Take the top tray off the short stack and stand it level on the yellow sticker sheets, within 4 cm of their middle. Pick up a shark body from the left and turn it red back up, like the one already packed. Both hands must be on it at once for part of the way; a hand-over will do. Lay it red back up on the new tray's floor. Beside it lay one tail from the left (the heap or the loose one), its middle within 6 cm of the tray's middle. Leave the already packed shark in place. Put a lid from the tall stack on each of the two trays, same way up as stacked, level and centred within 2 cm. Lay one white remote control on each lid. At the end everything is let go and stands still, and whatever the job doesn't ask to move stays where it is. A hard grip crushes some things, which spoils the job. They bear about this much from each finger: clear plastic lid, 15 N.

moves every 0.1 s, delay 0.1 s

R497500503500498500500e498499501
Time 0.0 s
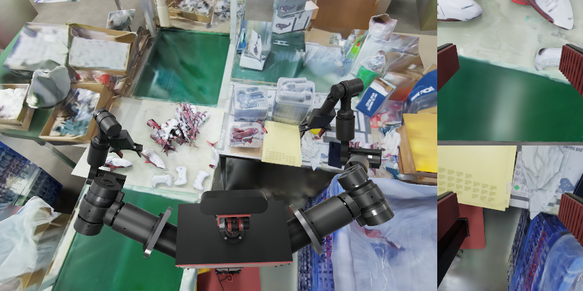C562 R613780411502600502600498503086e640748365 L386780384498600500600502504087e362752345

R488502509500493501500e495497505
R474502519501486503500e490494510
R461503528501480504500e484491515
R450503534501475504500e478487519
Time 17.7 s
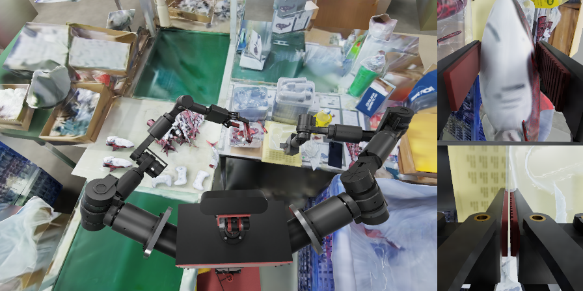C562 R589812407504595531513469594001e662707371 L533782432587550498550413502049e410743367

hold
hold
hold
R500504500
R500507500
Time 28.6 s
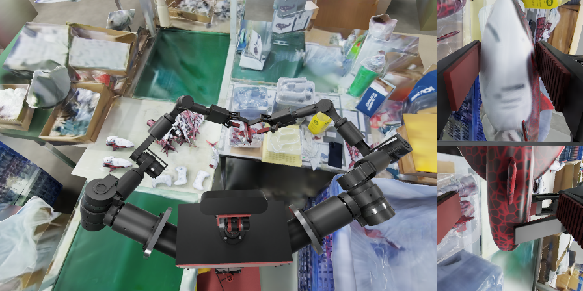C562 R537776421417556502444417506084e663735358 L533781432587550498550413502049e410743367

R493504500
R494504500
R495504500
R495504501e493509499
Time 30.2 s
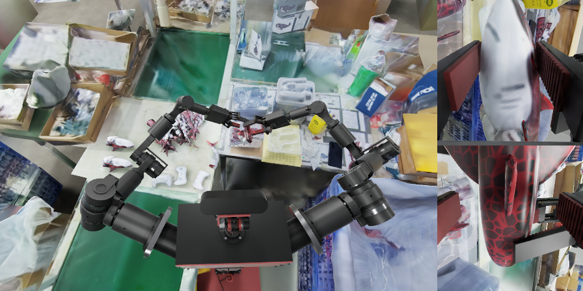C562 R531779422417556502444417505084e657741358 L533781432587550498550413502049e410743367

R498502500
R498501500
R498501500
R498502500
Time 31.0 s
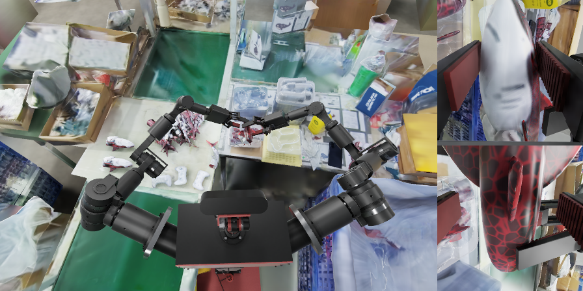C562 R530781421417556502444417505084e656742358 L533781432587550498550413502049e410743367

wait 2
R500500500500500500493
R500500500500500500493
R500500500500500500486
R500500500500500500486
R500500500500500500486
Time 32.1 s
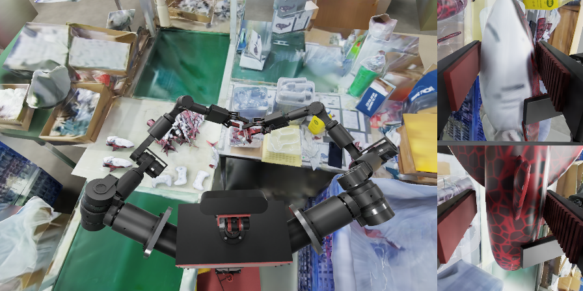C562 R530781422418557502444418506060e656742358 L532781432587550498550414502049e410743367

R500500500500500500493
R500500500500500500493
hold
hold
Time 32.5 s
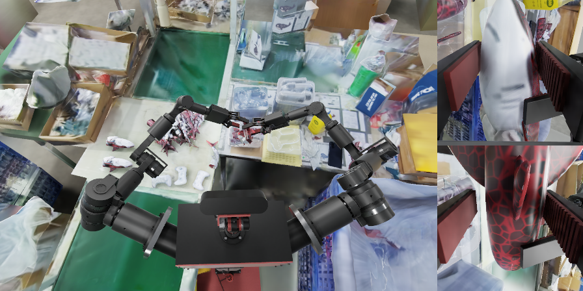C562 R530781422418557502444418506060e656742358 L532781432587550498550414502049e410743367

hold
L500500499500501500530
L500500499500501500530
L500500500500500500525
L499501501500500500509
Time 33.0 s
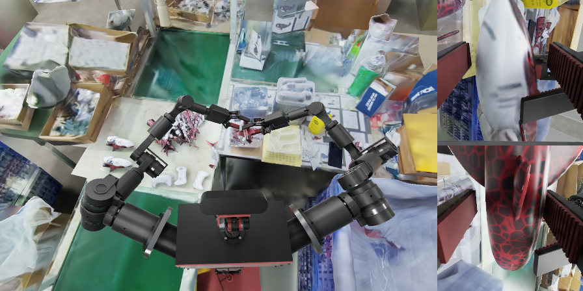C562 R530782422418557502444418506060e656742358 L533781432587550498550413502076e410743367

L500500500
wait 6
L487491501
L473481501
L461473504
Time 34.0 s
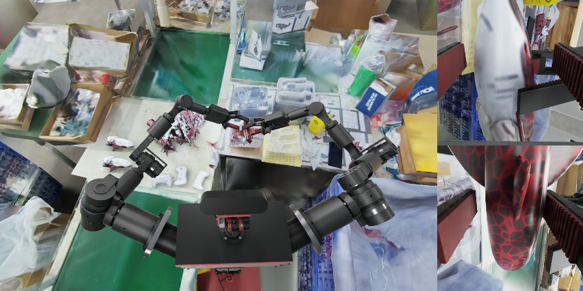C562 R530782422418557502443418506060e656742358 L529777431587549497549413502077e407743367

L456470504
L459471503507505498500
L464475502513510497500
L467477502513511497500
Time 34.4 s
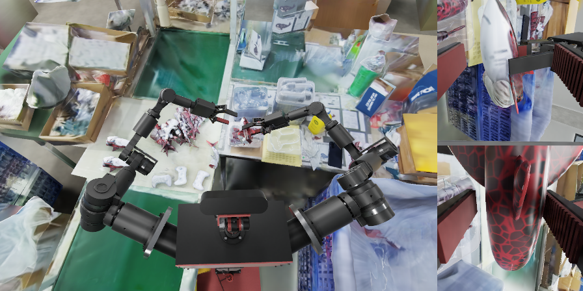C562 R530782422418557502444418506060e656742358 L512766431587548495548413490077e396742368

L468477502513512497500
L467476502513512497500
L467476502513511497500
L467475502513511496500
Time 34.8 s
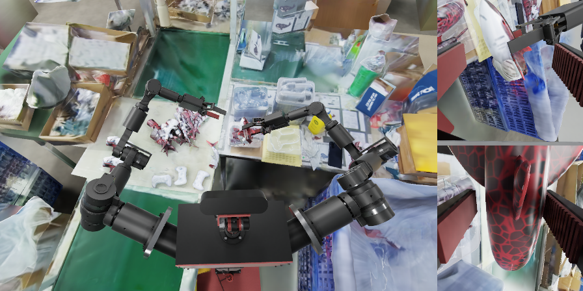C562 R530782422418557502444418506060e656742358 L499756431588546488539416463077e390737371

L468475502513512496500
L468476502513511497500
L468475502513511497500
L468476502513512497500
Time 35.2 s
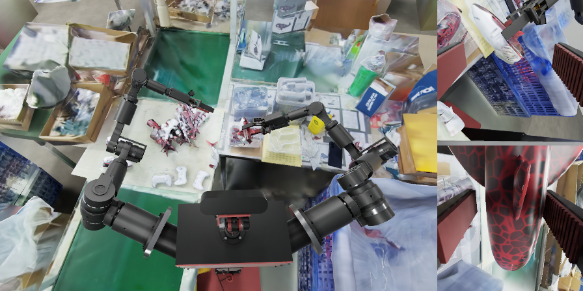C562 R530782422418557502444418506060e656742358 L486747430587545482527424440077e386730375

L468475502513512497500
L469475502513511497500
L468475502513511497500
L467475502513511497500
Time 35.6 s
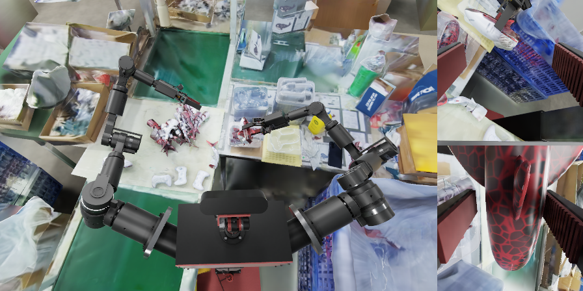C562 R530782422418557502443418506060e656742358 L472737430585546475511438422077e384719379

L467474502513512497500
L472477502511510497500
L477481502509508497500
L487489501505505499500
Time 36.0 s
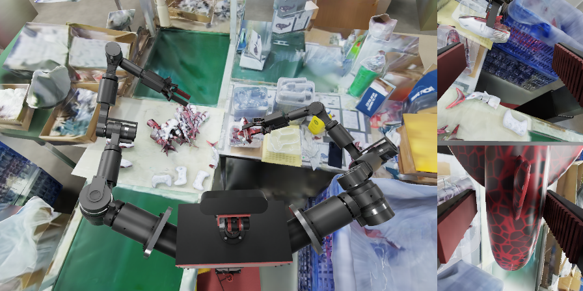C562 R530782422418557502443418506060e656742358 L461728430583547470495453412077e383709382

L496495501
hold
hold
hold
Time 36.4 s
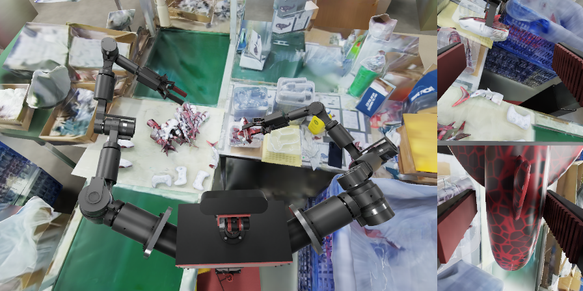C562 R530782422418557502443418506060e656742358 L459727431583548470494454412077e383705382

L500503500e498503499
L498510498504502501500e498506499
L496520496508505503500e498508498
L495529495511508505500e499509498
L493538492513510507500e499511497
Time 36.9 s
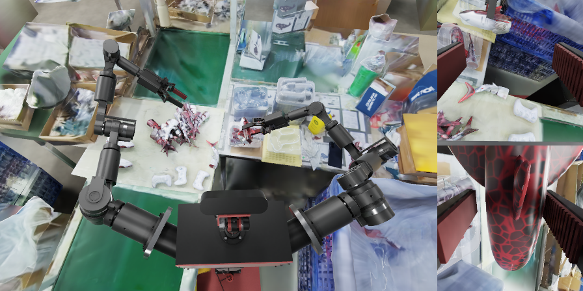C562 R530782422418557502443418506060e656742358 L458734429578554469490463408077e383708382

L491544489515513507500e498514496
L489550486516517508500e498515495
L488555482516520509500e499516495
L487557478516523509500e498518493
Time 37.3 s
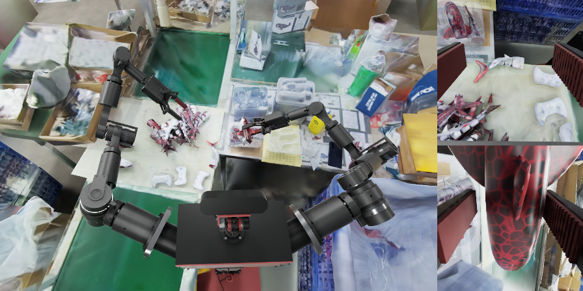C562 R530782422418557502443418506060e656742358 L454754424564570467469483406077e382714380

L485558475515526508500e497519493
L484559471514529507500e497520492
L484556468511530506500e497520491
L483555464509531505500e497520490
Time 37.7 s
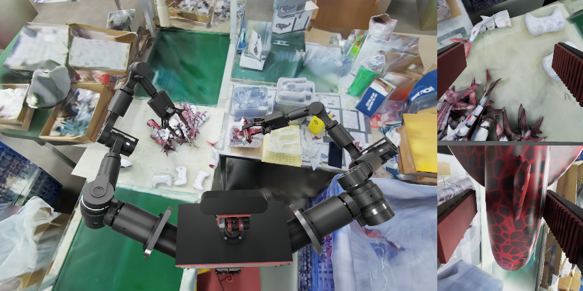C562 R530782422418557502443418506060e656742358 L448777412541583461433498425077e381721376

L482552462508531504500e496520490
L482548462506530504500e496519490
L483542463503529503500e498516491
L486537465501527501500e499514492
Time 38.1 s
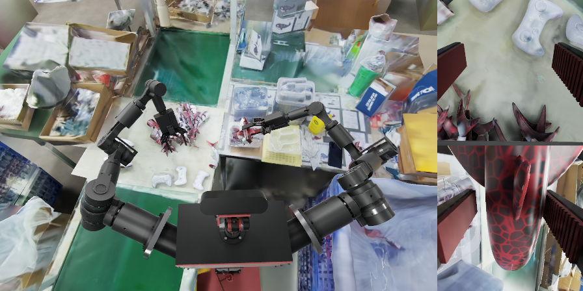C562 R530782422418557502443418506060e656742358 L441797397518588456407500462077e380729373

L487530469500522500500e498513492
L489523474500518500500e498511493
L492517480500514500500e499508495
L496510489500508500500e500504497
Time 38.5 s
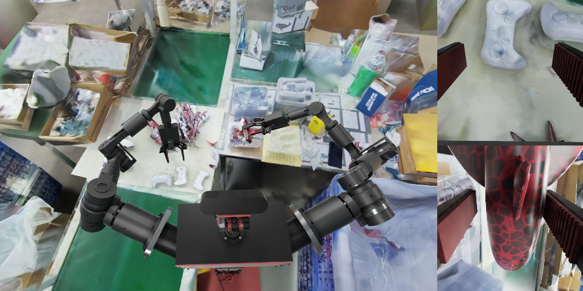C562 R530782422418557502443418506060e656742358 L437807386505588453401501490077e380733370

L498504495e500501499
hold
hold
hold
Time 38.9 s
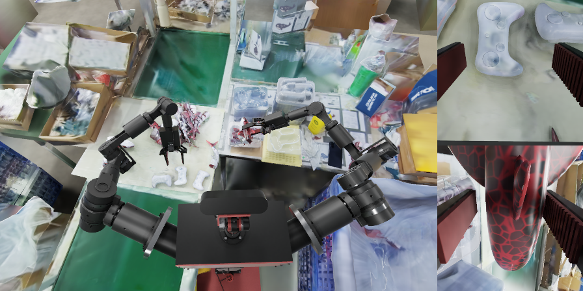C562 R530782422418557502443418506060e655742359 L436808385504588453400501493077e379734369

hold
R501502500500500499490e499500500
R503507499498501496490e497501502
R507513498496502493490e494502504
R512519498494503489490e490503505
R518524501492506486490e487504507
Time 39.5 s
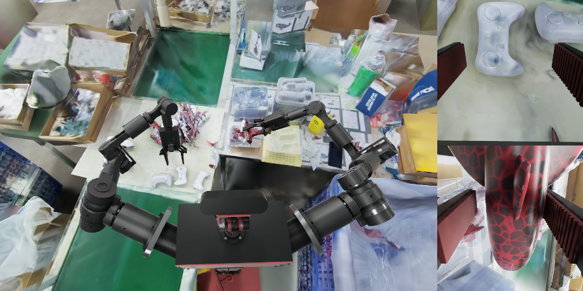C562 R534787421424565501436425513060e653743360 L436808385504588453400501493077e379734369

R524526504491509483490e484504509
R532527508490512481490e482504510
R538525512491516479490e480503511
R545522513491520478490e479503511
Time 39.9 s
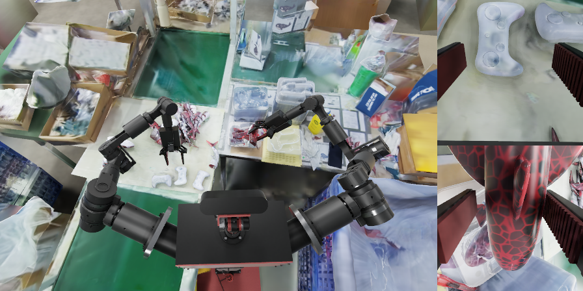C562 R547799424445584502422449537060e646744363 L436808385504588453400501493077e379734369

R550516515491523478490e478502511
R553509515492527478490e476501512
R553502514493530479490e477501511
R552497510494531481490e477500510
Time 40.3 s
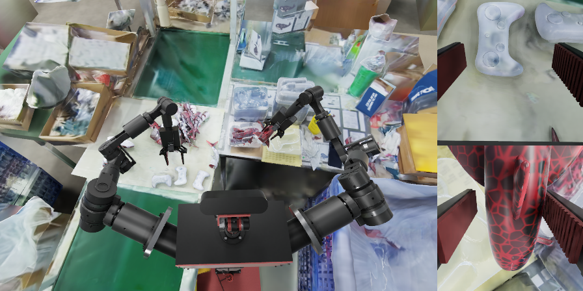C562 R569804430478597506433480572060e637745367 L436808385504588453400501493077e379734369

R548492506496530483490e480499509
R543488502497529484490e481499508
R536487498498526487490e483499507
R528487496499522490490e487499505
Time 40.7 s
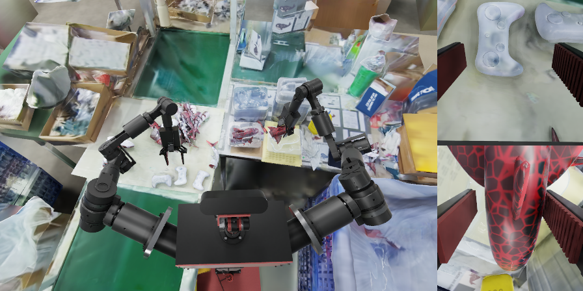C562 R588800431504600506468496595060e630745370 L436808385504588453400501493077e379734369

R519490496500516493490e490499504
R510494498500509496490e494499502
R504497500500504498490e497499502
hold
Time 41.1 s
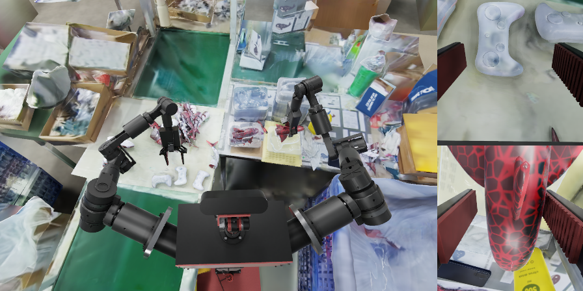C562 R594797430511599504483498599060e627744371 L436808385504588453400501493077e379734369

hold
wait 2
R499512502e506500498
R496540504502501500490e520500493
R496562500502502501490e530499489
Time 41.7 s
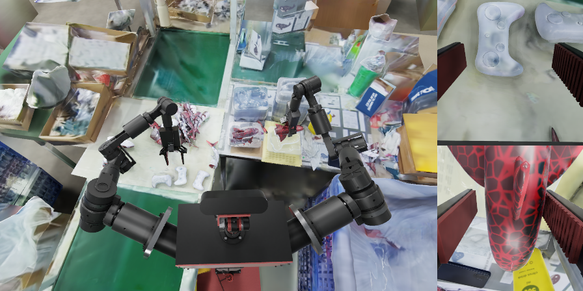C562 R592803433511599507485495599060e629744371 L436808385504588453400501493077e379734369

R500555493500502501490e526499490
R503525494e511499496
R503506498
hold
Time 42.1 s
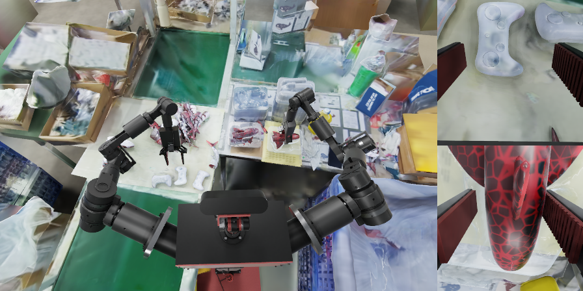C562 R592818430511599505488496599060e636744368 L436808385504588453400501493077e379734369

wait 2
R499501500
R500502500
R500503500
R500503500
R500502500
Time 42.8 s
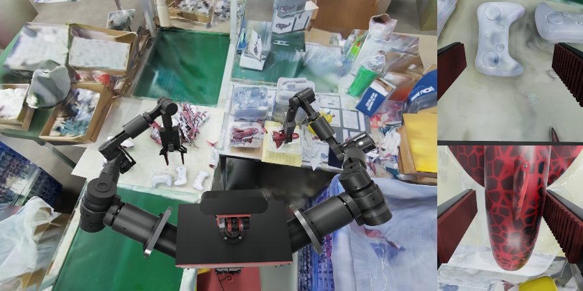C562 R592818431510599506487495599060e636744368 L436808385504588453400501493077e379734369

R500502500
R499503499
R500503499
R500503500
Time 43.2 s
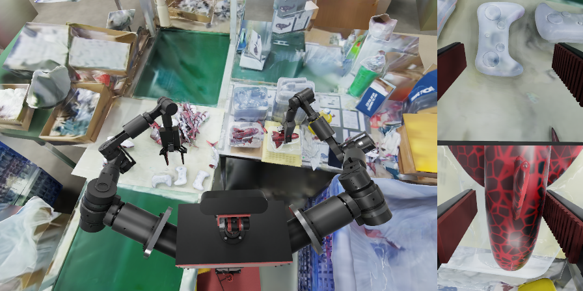C562 R591819431510599506487495599060e636744368 L436808385504588453400501493077e379734369

R500503500
R500503500
R500503500
R500503500
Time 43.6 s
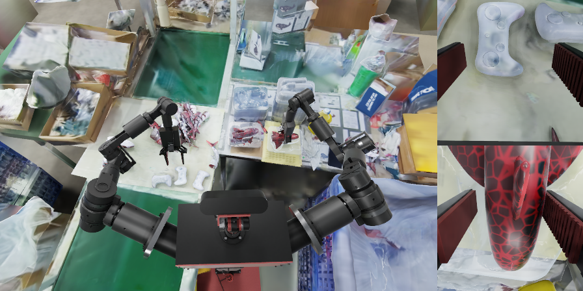C562 R591820431510599506487495599060e636745368 L436808385504588453400501493077e379734369

R500503499
R500503500
R500503500
R500503500
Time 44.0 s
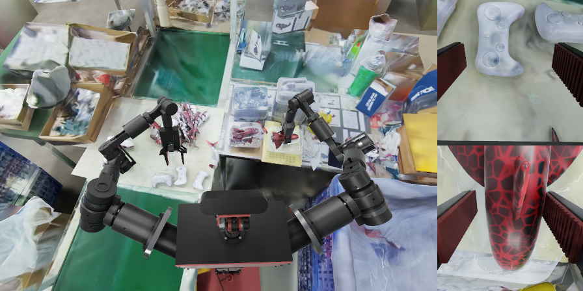C562 R591821431510599506487495599060e636745367 L436808385504588453400501493077e379734369

R500503500
R500503500
R500502500
R500503499
